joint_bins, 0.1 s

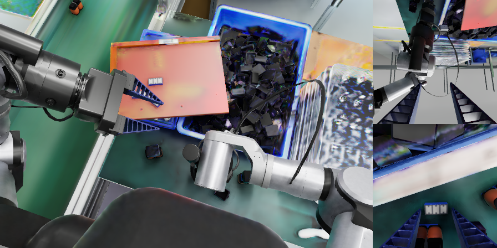R joints -70 -34 81 -109 -55 83 20, 289 -51 19, 18 -5 -98, -28 -96 0, 58. L joints -28 49 20 -130 108 92 -68, 293 101 364, 14 -81 -57, 98 17 0, 53. Camera 143 -10 835, 30 10 -95, 30 -95 0

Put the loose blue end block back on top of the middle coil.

128 128 128 128 127 128 128 62 128 128 128 128 128 128 128 131
